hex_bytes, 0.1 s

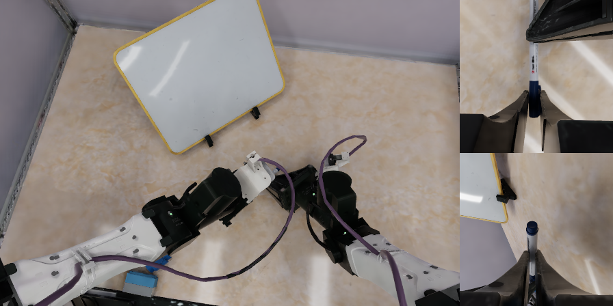R 82 701 175, -51 52 68, 30 85 -42, 9. L 16 692 134, 59 70 42, 58 0 -81, 12. Camera 757, -1 95 33, 100 1 0

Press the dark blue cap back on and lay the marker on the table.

8027F980B80080080086D7FA7F67F98277EA803FFF
